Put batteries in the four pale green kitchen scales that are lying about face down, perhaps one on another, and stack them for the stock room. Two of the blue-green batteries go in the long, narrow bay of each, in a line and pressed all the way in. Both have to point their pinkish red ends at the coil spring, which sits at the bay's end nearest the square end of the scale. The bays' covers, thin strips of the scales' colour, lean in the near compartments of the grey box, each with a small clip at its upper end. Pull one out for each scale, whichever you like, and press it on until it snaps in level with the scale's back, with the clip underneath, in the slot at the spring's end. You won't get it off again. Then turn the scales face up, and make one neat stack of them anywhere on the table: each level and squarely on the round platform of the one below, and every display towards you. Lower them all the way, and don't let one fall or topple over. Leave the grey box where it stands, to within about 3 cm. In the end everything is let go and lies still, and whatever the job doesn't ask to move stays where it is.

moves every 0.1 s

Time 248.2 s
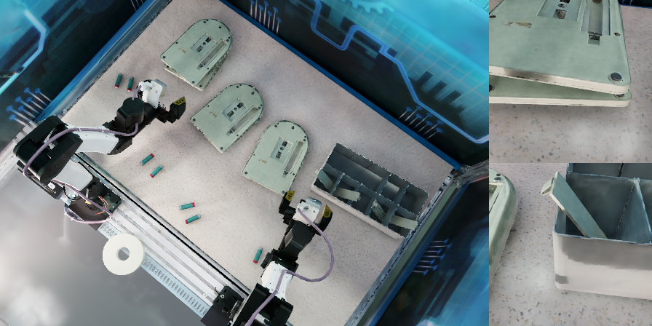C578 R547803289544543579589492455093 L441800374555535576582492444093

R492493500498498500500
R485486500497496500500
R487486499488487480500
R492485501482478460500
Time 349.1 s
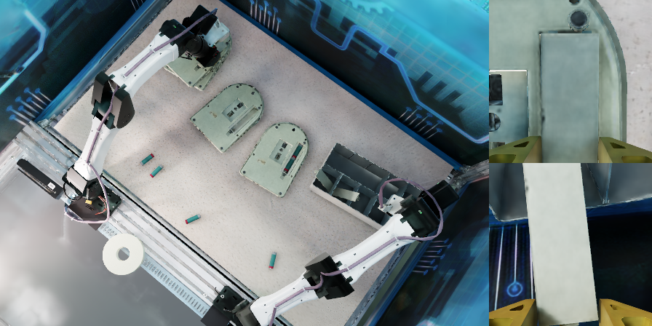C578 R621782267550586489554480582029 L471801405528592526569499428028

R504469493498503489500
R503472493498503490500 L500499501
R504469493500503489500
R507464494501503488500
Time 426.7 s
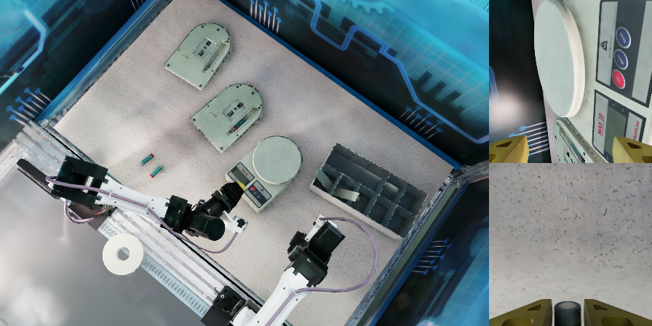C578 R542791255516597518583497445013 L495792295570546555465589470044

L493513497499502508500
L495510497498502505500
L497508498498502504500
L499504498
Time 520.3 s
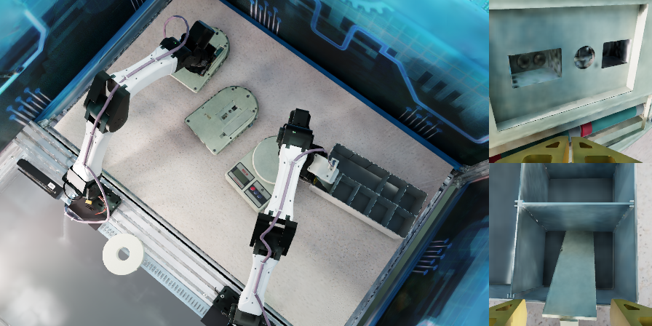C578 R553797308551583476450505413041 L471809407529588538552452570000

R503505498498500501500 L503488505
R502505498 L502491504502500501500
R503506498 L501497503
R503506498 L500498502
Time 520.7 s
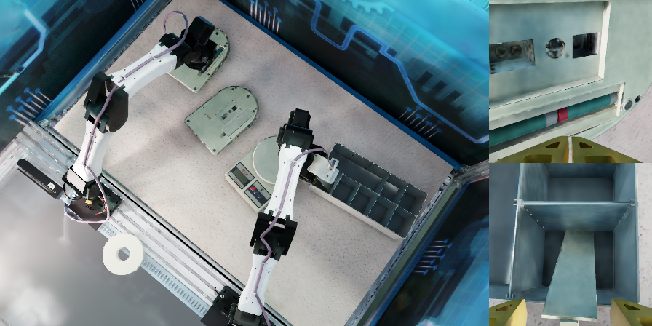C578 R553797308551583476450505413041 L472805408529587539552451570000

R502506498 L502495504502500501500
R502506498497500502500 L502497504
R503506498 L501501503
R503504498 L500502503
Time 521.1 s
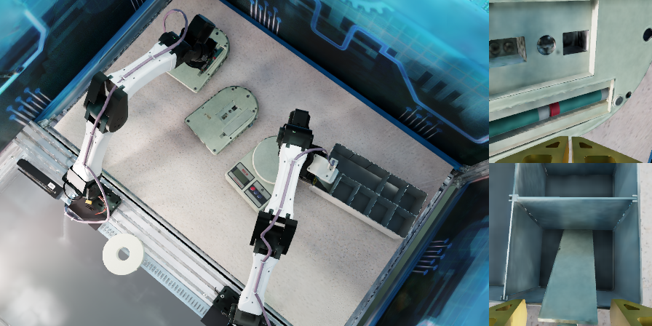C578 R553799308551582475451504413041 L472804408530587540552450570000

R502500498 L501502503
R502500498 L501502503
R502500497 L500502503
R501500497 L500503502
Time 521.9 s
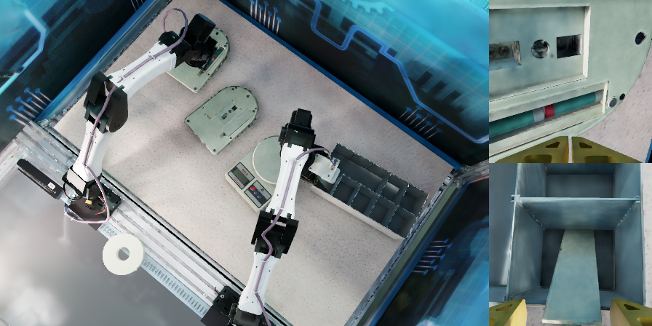C578 R553799308550583474450503413041 L472803409529586541552450569000

L501505500
L501504500
L501503500
hold
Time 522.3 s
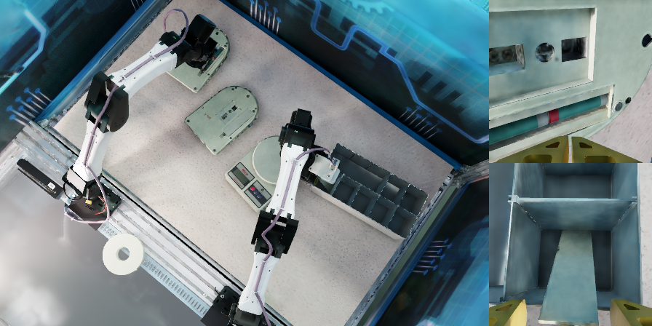C578 R553799308550583474450502413041 L472804409528587541552451569000

hold
hold
R500500500501500499481
R500500500501500499481
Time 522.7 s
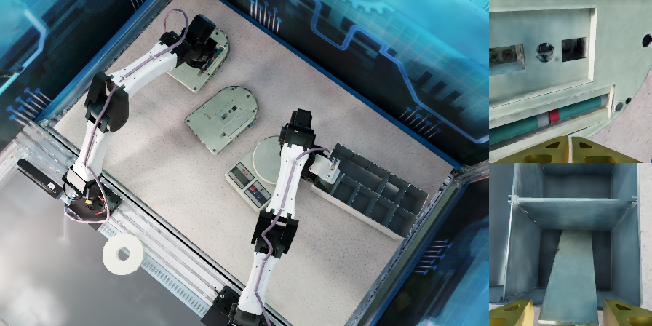C578 R553799308550583474450502413031 L472804409528587541552451569000

R500500500501500499490
R500500500501500499495
R500500500501500499495
R500500501501500500495
R500500501501500500505
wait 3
R497491498502500499500
R494482496503500498500
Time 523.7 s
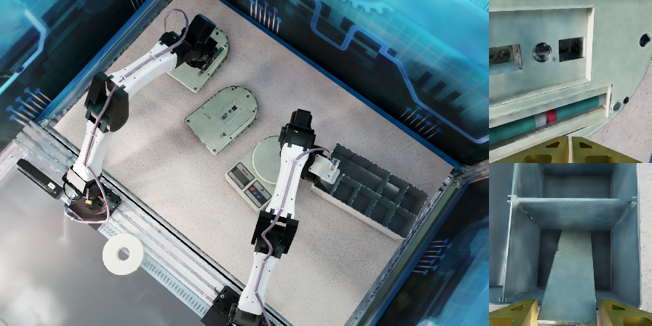C578 R553799307550583473450502413028 L472804409529587541552450569000

R491469496507500496500
R488457498512500494500
R487442501517500492500
R486431507522500489500
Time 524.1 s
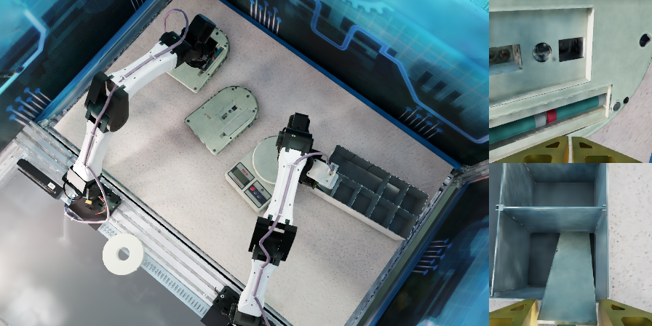C578 R551793304551583475450505413028 L472804409529587541552450569000

R486427509524500488500
R487430506523501487500
R492448504517501489500
R497465504513502491500
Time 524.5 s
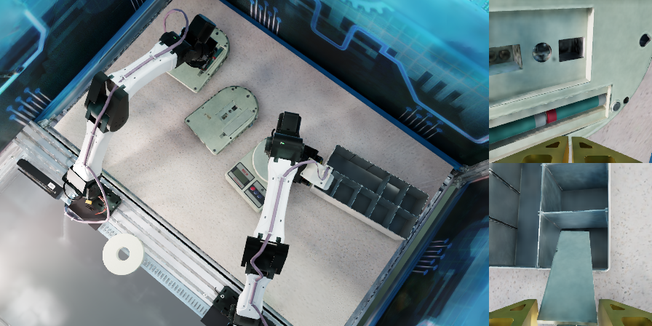C578 R546778304556582488452521415028 L472804409529587541552450569000

R500477504509501493500
R501482504508501494500
R501480506508501494500
R501478506509501494500
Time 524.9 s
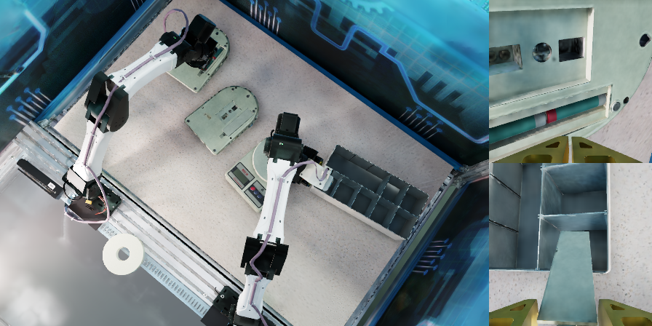C578 R547778304558581488451522415028 L472804409529587541552450569000

R501478506508500495500
R500481505507500497500
R501487503505500498500
R501494503
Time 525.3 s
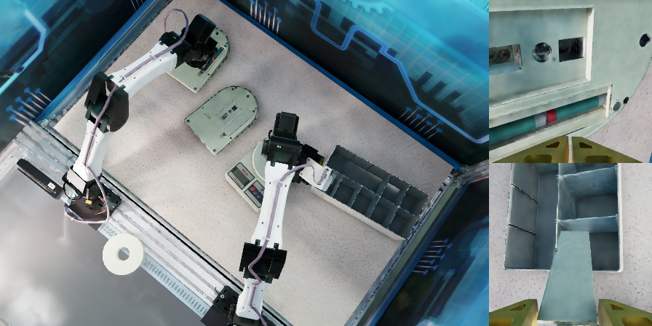C578 R547773305561579493452529417028 L472804409529587541552450569000

R500499502
R500501502
R499502501
R499502501
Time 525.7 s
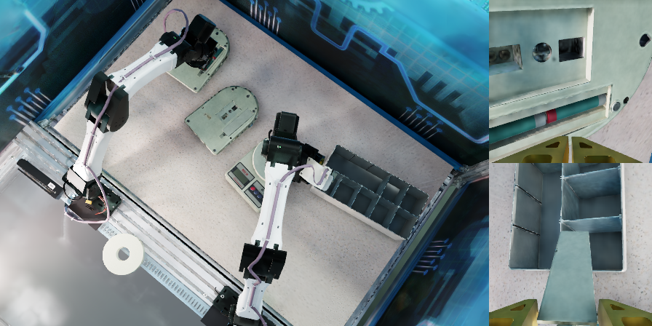C578 R547772306561579494452530417028 L472804409529587541552450569000

R499503500
R499503500
R499503500
R500503500
R500503500
R500503500
R500503500
R500503500
R500503500
R500503500
R500503500
R491492506499494499500
R481481512499488498500
R482481512499488498500
R476482515498485497500
R473488515495483496500
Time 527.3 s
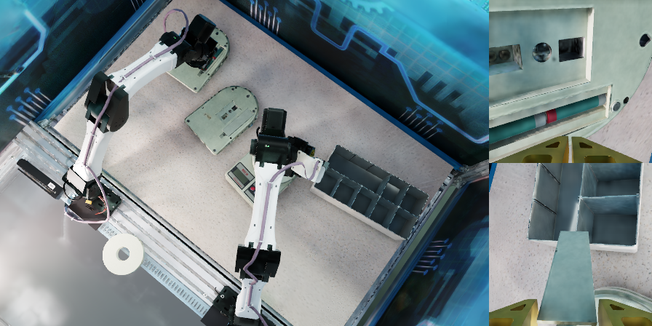C578 R540768311562578503463533413028 L472804409529587541552450569000

R479491511495486496500
R475491516496484494500
R474494519497483493500
R480494517498486493500
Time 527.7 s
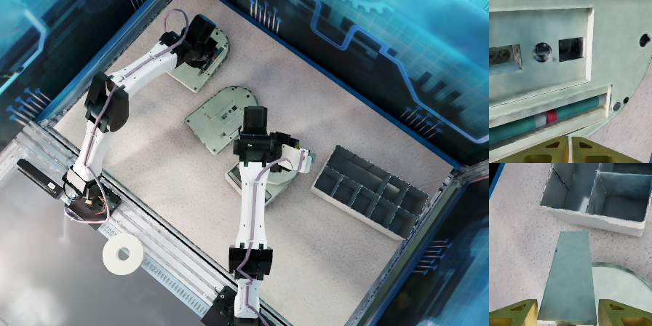C578 R530767315563577511478531407028 L472804409529587541552450569000

R489496512483473491500
R500497504467461488500
R505498501455450484500 L499486494498506500514
R505498500449444483500 L498473488497511500507
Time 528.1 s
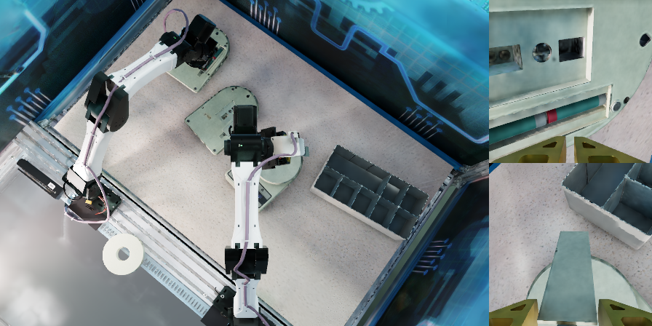C578 R527766317564575514516505401028 L472804409529587540554451569006

R505498500446441482500 L498466479495519499508
R506498500444439481500 L498458474495524497500
R493498509458450483500 L497453473495525495509
R480498517473460485500 L496449472496526493506
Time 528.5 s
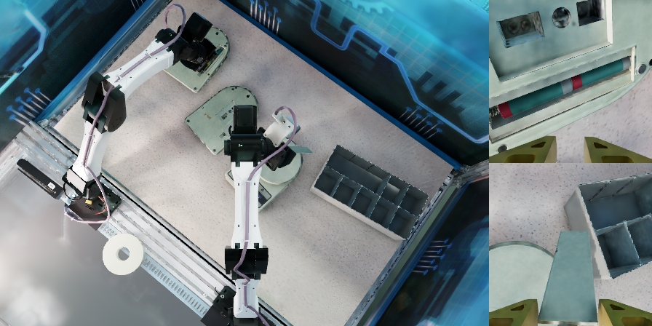C578 R527765318567573515560459431028 L471802402534590527567456561014

R479499519486473489500 L498452477498521493500
R471500525493477490500 L498455475498521493507
R470501527496480490500 L498457474498522492507
R476503524498484491500 L498459476498520492500
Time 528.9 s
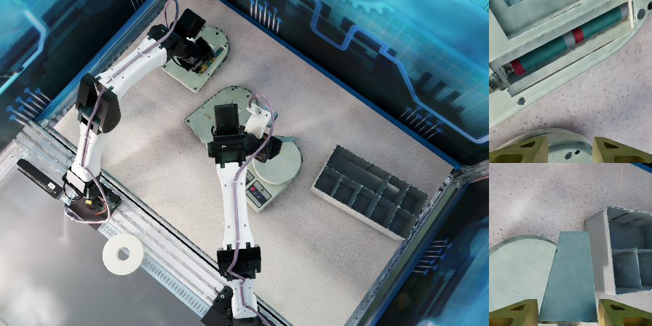C578 R517763324567569527571450451028 L471796396542589516575456549022

R473505527498484491500 L497457475499520491507
R471507529498484491500 L497456473499521490507
R474508527498485491500 L497457475499519491500
R470508530499485491500 L496458473498520490507
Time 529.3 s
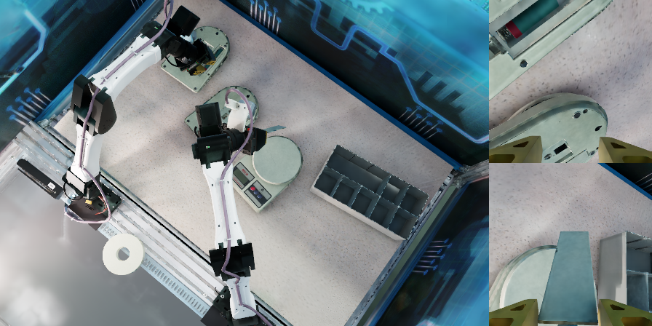C578 R507764329566565537575444464028 L470791390549587505580453537030

R468505532500484490500 L495459471498521489507
R472504531501486491500 L496459473499519489500
R469505533501485491500 L496455472499519487507
R468504534502484490500 L497453470499520486507
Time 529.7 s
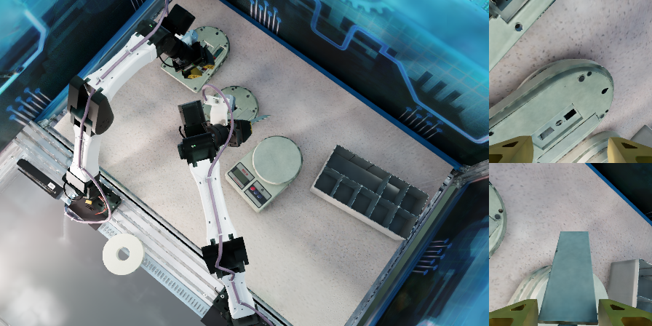C578 R497766336564562546575438477028 L470787384555583494582448524040

R471504532503486491500 L496457471499518487500
R469511532503485490500 L496457470499518486505
R469519532503485490500 L495456469499519485500
R473524529502486490500 L495457470499517485500
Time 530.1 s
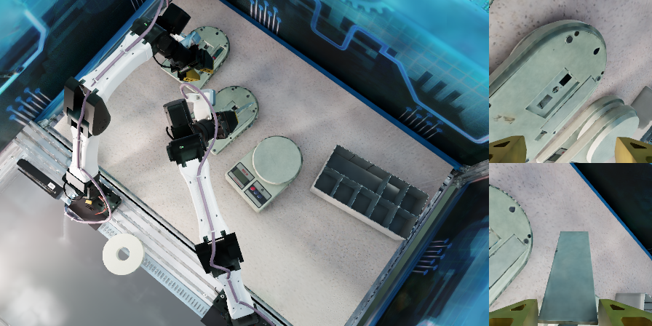C578 R488767343560556557573433488028 L469781379561578484580441512046

R475533527502486490500 L496460468499517484500
R477536526503486490500 L498462467499517484500
R479536525504486491500 L499466466498516484500
R484520522506490494500 L498472471497512488500
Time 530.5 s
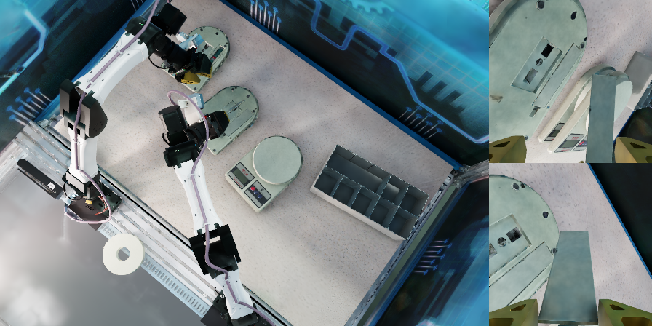C578 R482780346557553563567426500028 L470776373566571476573432500046

R489505519507494497500 L503481473497509491500
R493498515507497499500 L507485474497507492500
R496501511504498499500 L509488475498505493500
R497504508503499499500 L512486477499505493500
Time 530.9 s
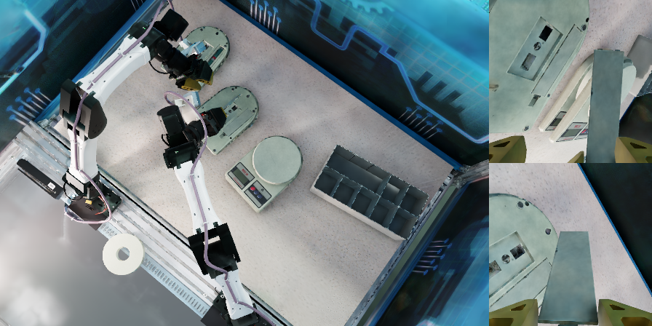C578 R480778349555549567567425500028 L471779368566569470572431499046

R497505507 L512482482501504492500
R498507505 L511480486501502492500
R499508503 L508481487500502492500
R499508501 L508481487499501493500
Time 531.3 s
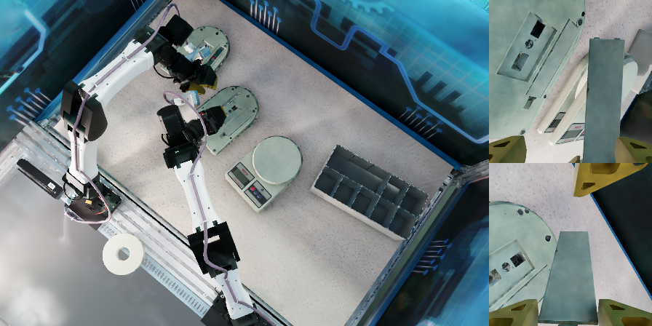C578 R480779351555547568566425498028 L473780366566568469571430497046

R499504500 L509481486499502493500
L508481486499502493500
L506479488499501493500
L503478489499501494500
